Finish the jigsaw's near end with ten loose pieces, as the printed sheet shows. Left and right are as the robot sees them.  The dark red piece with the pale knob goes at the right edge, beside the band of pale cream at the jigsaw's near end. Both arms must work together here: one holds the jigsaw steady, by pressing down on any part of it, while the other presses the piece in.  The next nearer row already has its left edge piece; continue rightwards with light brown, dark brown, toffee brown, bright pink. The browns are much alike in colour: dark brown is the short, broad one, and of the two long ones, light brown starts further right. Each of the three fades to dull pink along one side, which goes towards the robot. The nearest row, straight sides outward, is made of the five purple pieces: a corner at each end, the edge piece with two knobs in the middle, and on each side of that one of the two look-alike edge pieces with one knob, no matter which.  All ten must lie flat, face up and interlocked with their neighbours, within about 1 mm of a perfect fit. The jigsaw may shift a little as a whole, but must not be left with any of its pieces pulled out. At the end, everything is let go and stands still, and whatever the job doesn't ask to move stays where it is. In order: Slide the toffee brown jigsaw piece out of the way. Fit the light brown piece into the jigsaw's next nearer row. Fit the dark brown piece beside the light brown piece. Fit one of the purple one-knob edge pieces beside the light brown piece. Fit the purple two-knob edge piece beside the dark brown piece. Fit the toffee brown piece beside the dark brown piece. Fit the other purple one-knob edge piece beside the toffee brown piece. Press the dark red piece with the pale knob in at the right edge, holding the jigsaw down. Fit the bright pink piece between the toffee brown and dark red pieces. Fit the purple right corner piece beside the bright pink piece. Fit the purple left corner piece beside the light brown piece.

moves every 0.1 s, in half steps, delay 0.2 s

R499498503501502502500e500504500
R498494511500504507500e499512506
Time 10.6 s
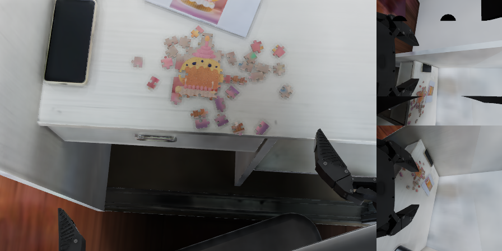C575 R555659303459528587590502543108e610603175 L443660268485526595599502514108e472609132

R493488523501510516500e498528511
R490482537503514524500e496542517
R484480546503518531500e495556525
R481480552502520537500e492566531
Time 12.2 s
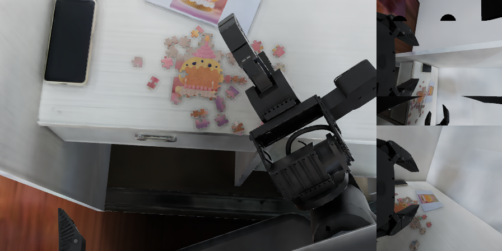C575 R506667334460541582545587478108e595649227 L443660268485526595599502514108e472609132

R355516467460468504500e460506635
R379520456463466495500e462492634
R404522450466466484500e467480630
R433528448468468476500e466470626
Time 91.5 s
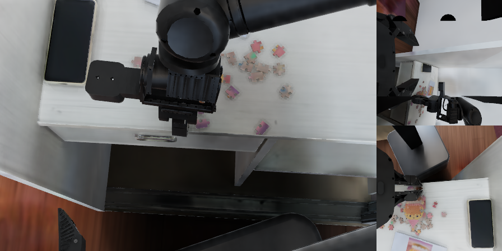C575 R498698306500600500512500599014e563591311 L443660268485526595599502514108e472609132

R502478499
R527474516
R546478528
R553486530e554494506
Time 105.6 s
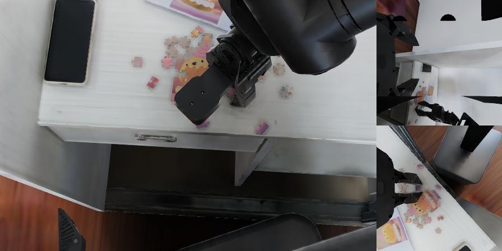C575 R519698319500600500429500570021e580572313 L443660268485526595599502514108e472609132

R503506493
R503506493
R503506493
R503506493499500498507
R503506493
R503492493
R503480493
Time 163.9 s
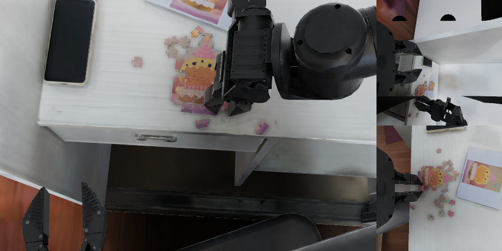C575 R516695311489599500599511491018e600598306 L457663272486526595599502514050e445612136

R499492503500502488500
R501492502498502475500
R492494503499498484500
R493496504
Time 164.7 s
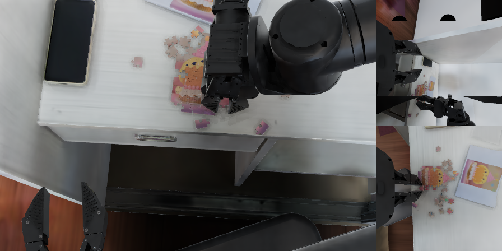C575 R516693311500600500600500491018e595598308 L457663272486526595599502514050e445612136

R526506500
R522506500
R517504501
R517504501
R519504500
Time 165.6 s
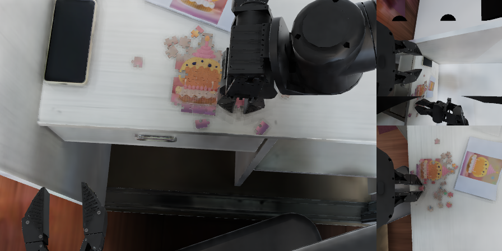C575 R523695312500600500600500491018e599597307 L457663272486526595599502514050e445612136

R501512497
R499510498
R499506498500500500514
R500502500500500500508
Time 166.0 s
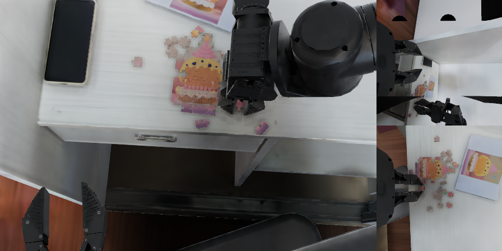C575 R523697311500600500600500491020e599598306 L457663272486526595599502514050e445612136

R500500500500500500505
hold
hold
hold
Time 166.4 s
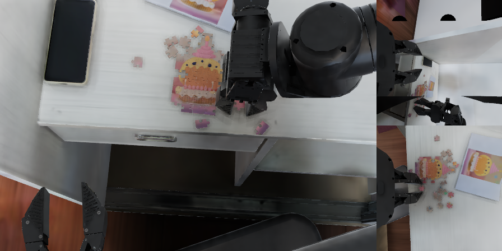C575 R523697311500600500600500491026e599598307 L457663272486526595599502514050e445612136

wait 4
R500490500
R500482500
R485484502501504502479
R473494503501506502479
R478498500500502500486
R483500499
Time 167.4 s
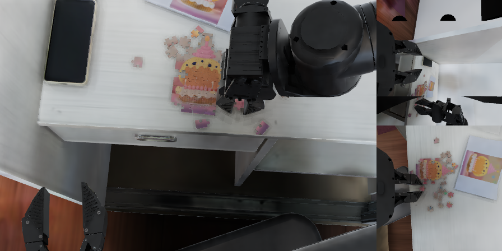C575 R520695311500600500599500489006e598598307 L457663272486526595599502514050e445612136

R483500499500502500500
R483500499500504500500
R486502500
R491506501
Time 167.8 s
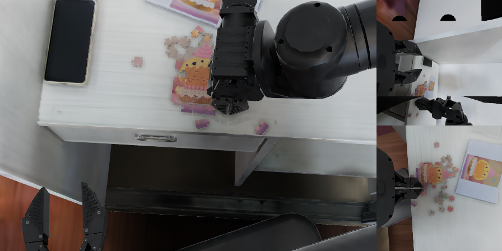C575 R517696311500600500599500488003e595599308 L457663272486526595599502514050e445612136

R497510499
R500508500
R500508500
R498506501
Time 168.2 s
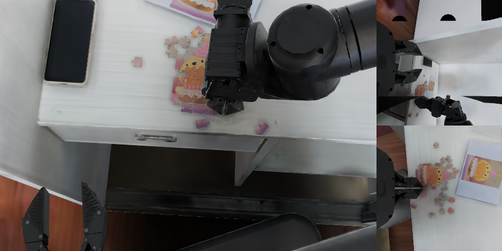C575 R517697311500600500599500487003e593600308 L457663272486526595599502514050e445612136

R499504498
hold
hold
hold
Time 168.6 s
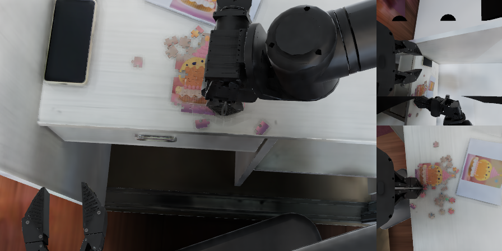C575 R516698311500600500599500487003e593600308 L457663272486526595599502514050e445612136

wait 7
R501500502
R502500503
R502500503
R502500506
R502500506
R502500506
hold
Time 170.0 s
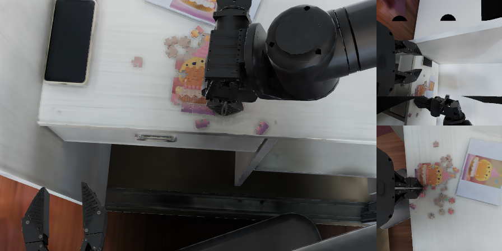C575 R517698312500600500599500487003e593600308 L457663272486526595599502514050e445612136

hold
hold
hold
hold
hold
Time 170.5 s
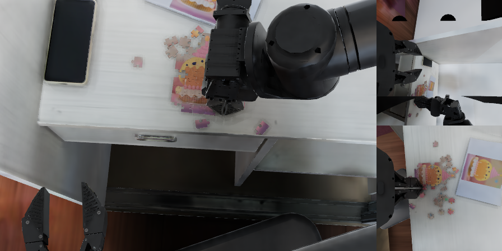C575 R517698312500600500599500487003e593600308 L457663272486526595599502514050e445612136

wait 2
R499498498
R500496496
R500486496
R501480497
R512474504501498502523
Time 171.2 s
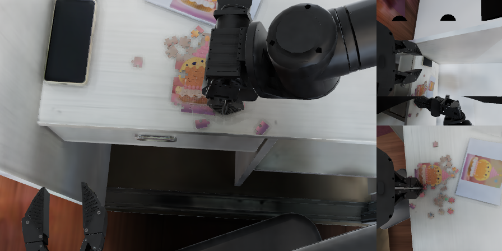C575 R517697312500600500599500487003e594599308 L457663272486526595599502514050e445612136

R524472508501496502523
R524482508500496500517
R516494506500498500507
R514500503
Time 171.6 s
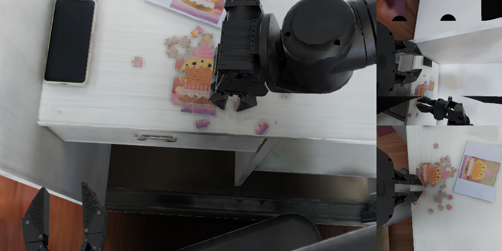C575 R521692313500600500599500489024e598597307 L457663272486526595599502514050e445612136

R515500502500498500500
R513500501
R506500501
hold
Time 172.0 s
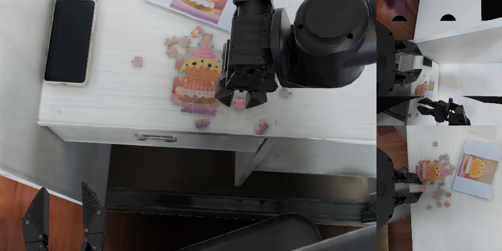C575 R523692314500600500599500490025e600596307 L457663272486526595599502514050e445612136

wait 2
R500516500500502500500
R500530500500508500500
R501530497499506498500
R501522494
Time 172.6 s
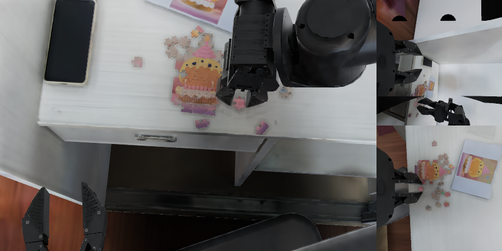C575 R523695314499600500599501487025e600596307 L457663272486526595599502514050e445612136

R501516497
R502514499
R501510497
R501506497
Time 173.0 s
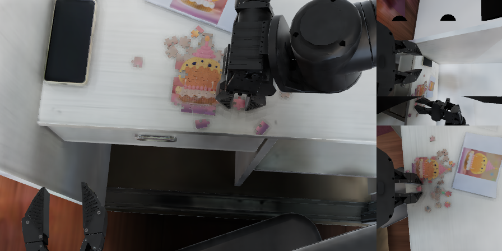C575 R523698314500600500599500487025e599598306 L457663272486526595599502514050e445612136

R501506497500500500489
R501506497500500500489
R503506498499502498492
R501506497
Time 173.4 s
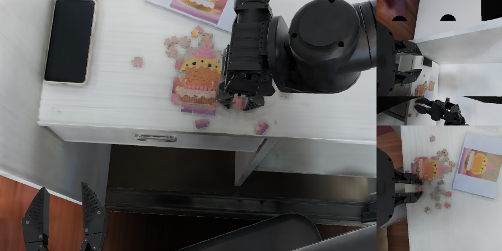C575 R523698314500600500599500487019e599598307 L457663272486526595599502514050e445612136

R501506497
R501506497
R501506497500500500507
R501506497
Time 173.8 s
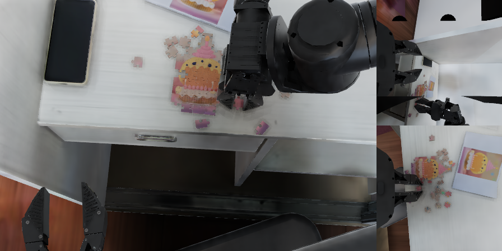C575 R523698314500600500599500487019e599598307 L457663272486526595599502514050e445612136

R501494497
R501480497
R490476492
R477480491
R476488485
R484492489
